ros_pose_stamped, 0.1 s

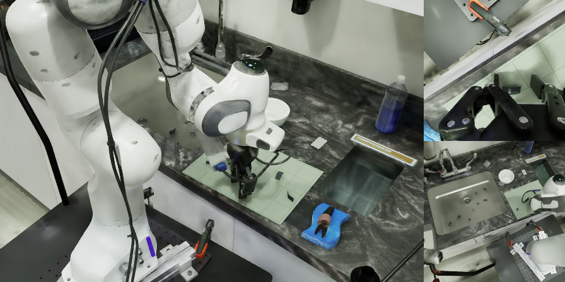R 267 -140 22, -1 2 -100, 62 79 1, 54. Camera -439 -544 830, 64 44 -63, 57 -82 1
pose: {position: {x: 0.2669, y: -0.1404, z: 0.0217}, orientation: {x: -0.326, y: -0.945, z: -0.009, w: 0.011}}
gripper: {position: 0.0545}

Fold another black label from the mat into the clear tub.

pose: {position: {x: 0.2842, y: -0.1565, z: 0.0268}, orientation: {x: -0.322, y: -0.947, z: -0.001, w: 0.000}}
gripper: {position: 0.0542}
